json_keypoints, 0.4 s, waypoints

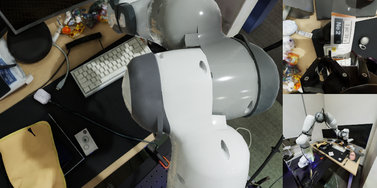R 504 -394 100, 2 0 -100, -95 30 -2, 60. Camera 125 12 936, 25 -25 -93, -71 -71 0
{"arm": {"points": [501.8, -393.6, 219.6, 542.4, -406.1, 100.5, 466.4, -382.1, 98.7]}}

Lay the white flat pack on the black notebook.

{"arm": {"points": [495.5, -503.0, 206.5, 514.6, -507.7, 86.5, 476.2, -497.8, 86.5]}}
